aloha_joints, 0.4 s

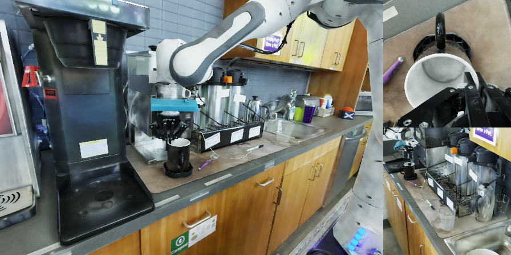R joints 10 16 23 -114 -8 129 64, 509 316 256, 0 0 -100, 45 89 0, 7. Camera -17 631 504, 75 -60 -27, -61 -79 5
[0.168, 0.280, 0.407, -1.990, -0.147, 2.250, 1.109, 0.08]

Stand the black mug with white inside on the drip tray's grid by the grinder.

[0.168, 0.282, 0.406, -1.987, -0.147, 2.250, 1.109, 0.03]
